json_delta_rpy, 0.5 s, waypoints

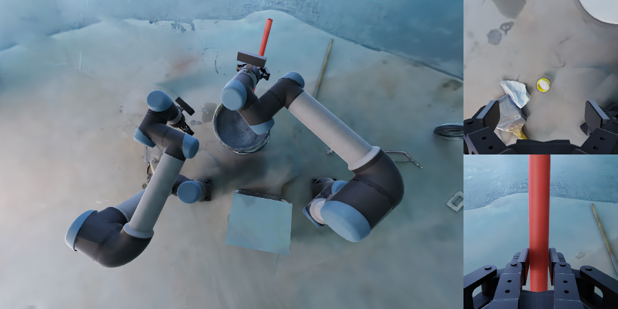R 522 30 476, 75 -30 -59, -37 -93 0, 20. L 326 391 300, -5 4 -100, -68 -73 0, 85. Camera 73 77 1118, 14 9 -99, 0 -100 -9

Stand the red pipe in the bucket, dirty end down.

{"right": {"position": {"x": -19.7, "y": 7.9, "z": -73.1}, "rotation": {"roll": -0.5, "pitch": -0.9, "yaw": 0.4}, "grip": 0.00}, "left": {"position": {"x": 0.0, "y": 0.0, "z": -0.1}}}
